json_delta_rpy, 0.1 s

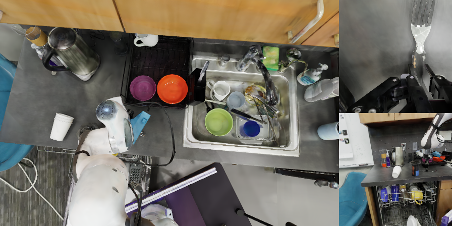R 450 -69 147, 1 0 -100, -59 81 -1, 17. Camera 230 -193 1123, 19 -8 -98, -42 -91 0

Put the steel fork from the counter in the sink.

{"arm": {"position": {"x": 0.0, "y": -0.2, "z": 6.0}, "grip": 0.00}}
